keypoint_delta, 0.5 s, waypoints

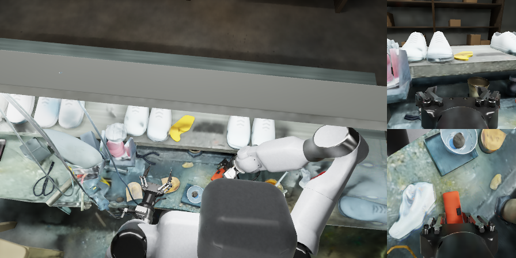R 149 1336 352, -26 96 8, -67 -24 70, 39. L -116 1186 332, 24 25 94, 97 -1 -25, 88. Camera 1360, 2 92 39, 100 -2 0

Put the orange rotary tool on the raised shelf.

R516445478488496517518503501
